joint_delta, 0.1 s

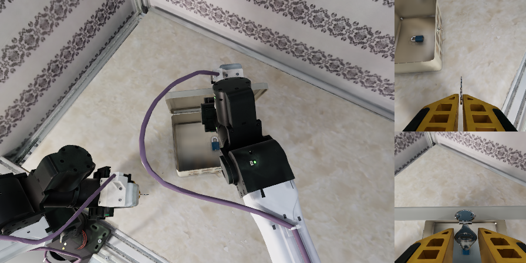R joints 46 118 117 -40 7 7, 414 90 244, 61 45 -65, 59 -81 0, 23. L joints -25 36 39 -53 24 26, 149 161 169, 37 -61 -70, -86 -51 -1, 1. Camera 164 12 752, 30 16 -94, 49 -87 1

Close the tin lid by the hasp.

R506414338598514508498 L500500500500500500499
